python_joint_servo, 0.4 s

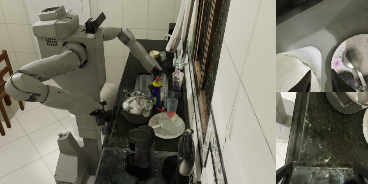R joints -34 -110 75 138 -12 4 26, 266 -304 197, 20 54 -82, 92 17 34, 89. L joints 55 64 -90 -91 2 -2 54, 484 317 -13, -6 -31 -95, -93 37 -6, 29. Camera 646 -1518 1281, -14 81 -56, 99 16 0
right.servo_j([-0.594, -1.912, 1.313, 2.416, -0.201, 0.071, 0.457])
right.gripper.move(0.089)
left.servo_j([0.955, 1.108, -1.572, -1.580, 0.028, -0.033, 0.940])
left.gripper.move(0.029)

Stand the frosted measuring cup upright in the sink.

right.gripper.move(0.090)
left.servo_j([0.971, 1.132, -1.563, -1.619, 0.035, -0.018, 0.963])
left.gripper.move(0.030)
